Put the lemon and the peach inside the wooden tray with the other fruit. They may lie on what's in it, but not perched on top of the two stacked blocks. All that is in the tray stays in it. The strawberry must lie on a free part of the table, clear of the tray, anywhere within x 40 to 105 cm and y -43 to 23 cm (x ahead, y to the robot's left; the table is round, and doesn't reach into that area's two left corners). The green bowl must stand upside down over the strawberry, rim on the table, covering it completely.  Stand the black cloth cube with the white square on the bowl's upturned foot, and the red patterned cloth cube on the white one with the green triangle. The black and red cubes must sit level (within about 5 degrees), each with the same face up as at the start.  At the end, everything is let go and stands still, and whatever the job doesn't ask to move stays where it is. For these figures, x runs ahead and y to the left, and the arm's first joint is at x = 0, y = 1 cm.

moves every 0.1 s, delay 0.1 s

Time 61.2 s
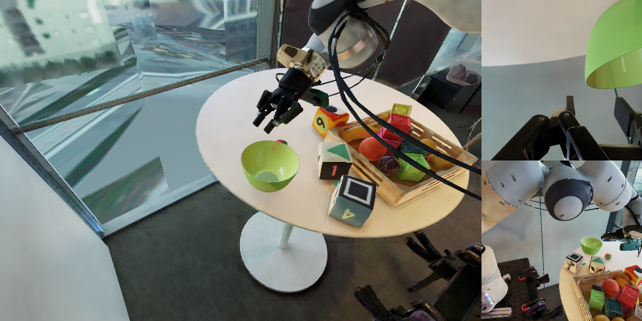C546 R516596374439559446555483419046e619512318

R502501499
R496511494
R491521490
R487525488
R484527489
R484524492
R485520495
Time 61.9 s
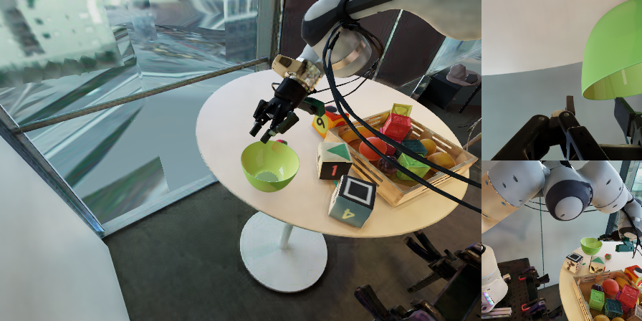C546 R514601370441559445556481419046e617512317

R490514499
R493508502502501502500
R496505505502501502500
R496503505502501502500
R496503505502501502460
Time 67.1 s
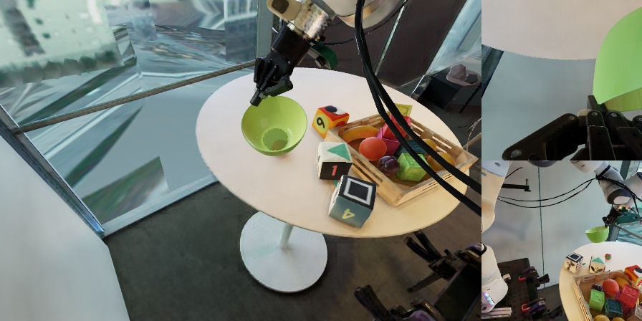C546 R511576374452586484545509411002e614483297

R510483508525506484498
R509485508524506485498
R508486508524506486498
R507488509524505486498
R506490509524505487498
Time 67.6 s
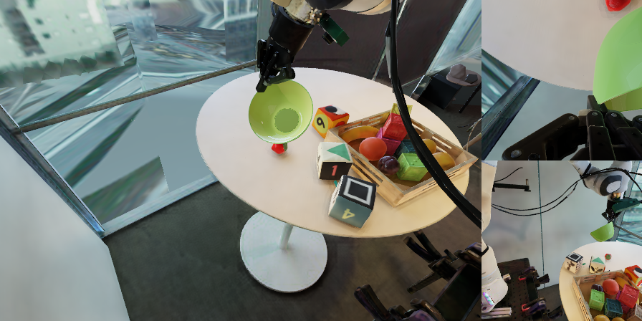C546 R515570379469594514542527413002e612475285

R504492510525505487498
R503494510525505488498
R501497509524505488498
R500499509524504488498
R499502509524504488498
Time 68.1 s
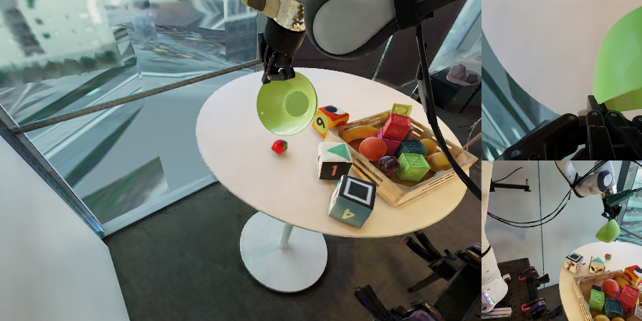C546 R519567384488589544542545421002e608473278

R498504510524503489498
R496508510524503489498
R496512511524503488498
R495516512524504487498
R493518512524504487498
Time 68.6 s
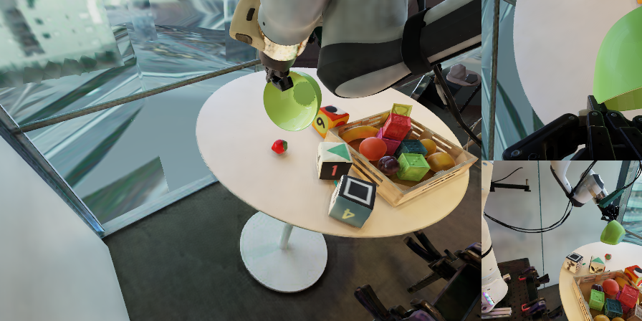C546 R522568387503573568545560434002e602474274

R491519514525504487498
R488519516526504487498
R486521517526504487498
R484523517527503487498
R482526517527502487498
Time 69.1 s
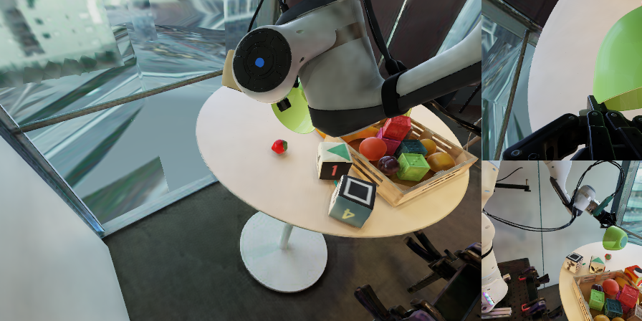C546 R525576390520551584551567447002e591481273

R481528516528502487498
R479531515528502487498
R478534514528501487498
R476526512522499490498
R475525510519498492498
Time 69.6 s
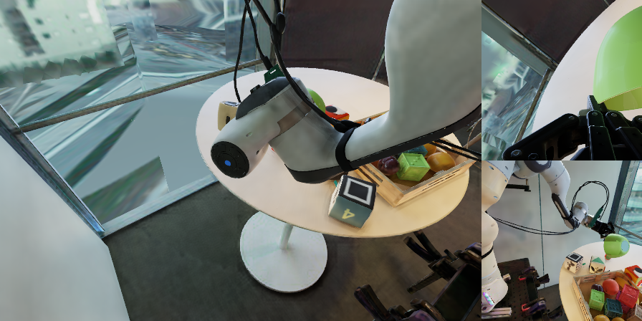C546 R527587393533522592559571462002e577496273

R476521509516498494498
R477518508514498494498
R478515506512497495498
R479514504510496497498
R479513503508496498498
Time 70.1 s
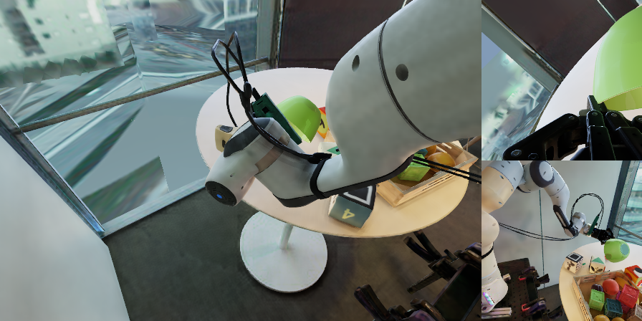C546 R526595395536508593564571469002e569509274

R480512502507496499498
R481511501506496499498
R482512501505496499498
R483513500505496499498
R483512500505496499498
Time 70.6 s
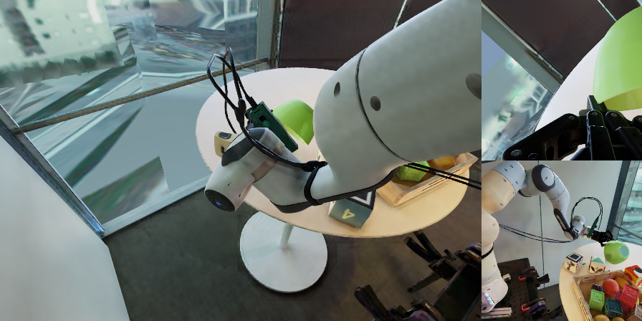C546 R525598396536505593564571471002e567514274

R484509500505496499498
R484507500505496499498
R484505500505496499498
R484504500504496499498
R484504499504496500498
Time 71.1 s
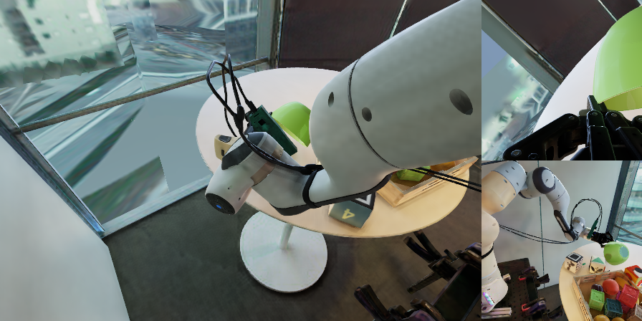C546 R525600396536504593565571472002e567516274

R486504499504497500498
R490503499503498500498
R494502499
R498501500
hold
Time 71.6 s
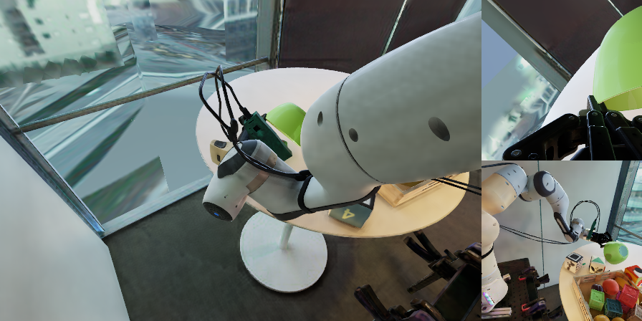C546 R521601396533500594566572477002e565519274

R501499501
R502499501
R502499501
R502500500
R502500500
R502500500
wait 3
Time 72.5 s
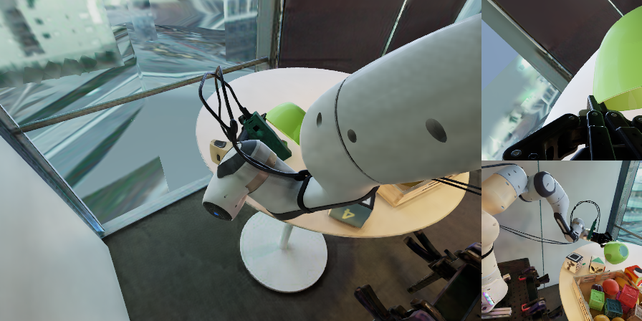C546 R521601396533500594566572477002e565520274

hold
hold
hold
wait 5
R498503495495500496518
R495505491491500494518
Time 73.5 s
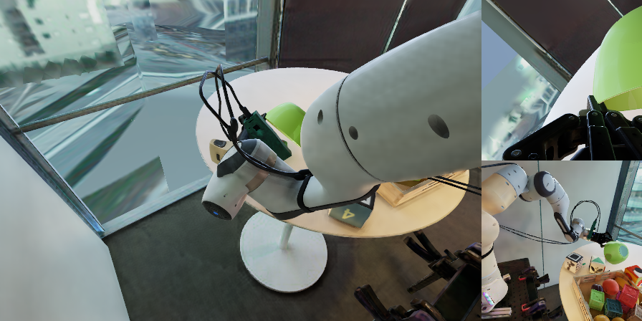C546 R521601396533500594566572476003e566519274

R490509486485500491527
R487513482479501489518
R487517481476501488519
R487520481474502487510
R489524485474502487513
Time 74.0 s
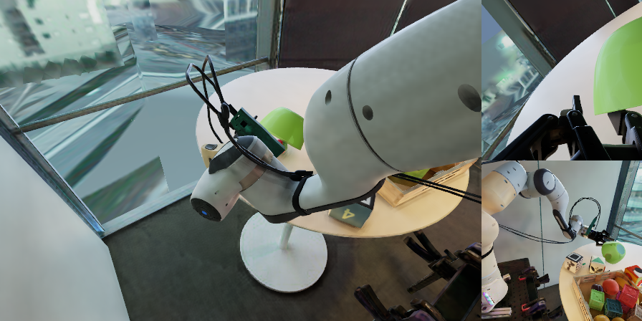C546 R517604390534513593575556464037e567516275

R490528488474502487500
R491532493474501487500
R491535496475501487500
R491537497475501487500
R490540498475501487500
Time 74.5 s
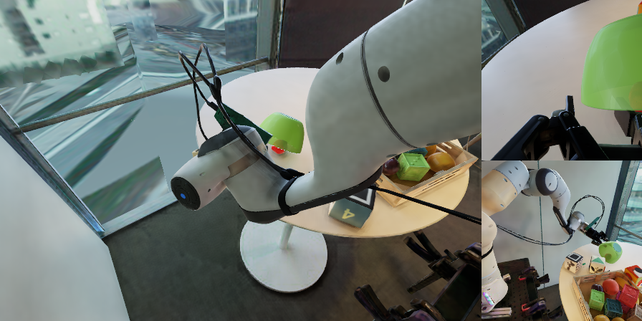C546 R515610384541534585582528450046e569515278

R488541497475501489500
R487541495475501491500
R490533497482502494500
R489524494486502499500
R489518492488502502500
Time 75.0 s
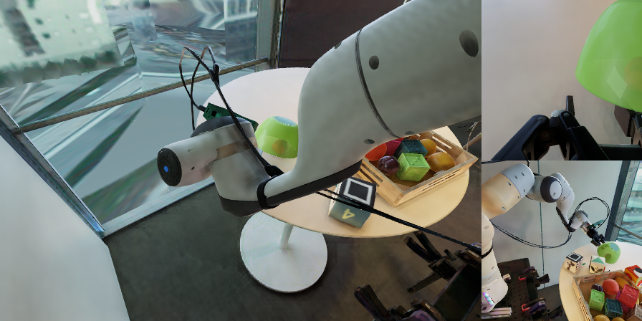C546 R512619382545552573584503446046e570520283

R489514489489502504500
R490512489489502505500
R493511491491501505500
R494510492491501505500
R494509492491501505500
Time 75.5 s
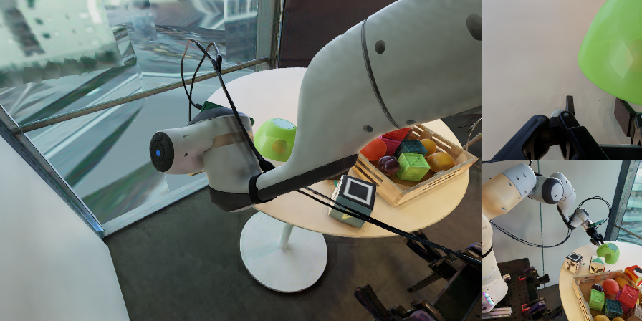C546 R508621378544561566583500445046e571520285

R495509491491501505500
R495509491492500505500
R497510493494500504500
R500511494495500503500
R502512495496500502500
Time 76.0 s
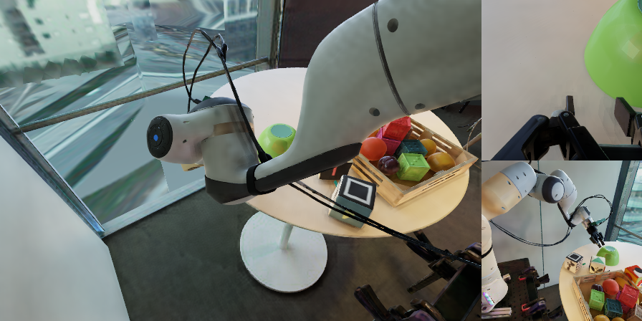C546 R506620377541567562583501445046e572518286

R502512495496500501500
R502512495496501501500
R502512495497501501500
R502510497
R501507500
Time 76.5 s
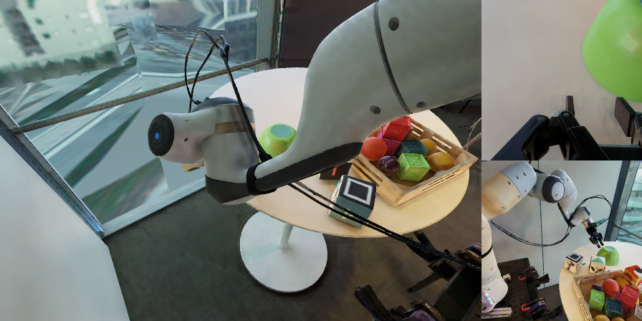C546 R506621375540569560583500444046e573518286

R501504502
R500501502
hold
hold
hold
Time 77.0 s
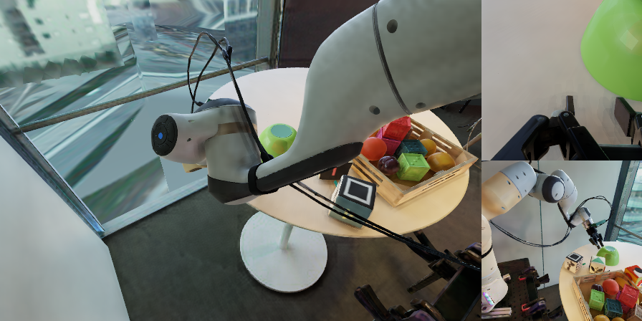C546 R507623376540570560583500444046e573518286

hold
hold
hold
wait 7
R497487496
R496473492499500500500
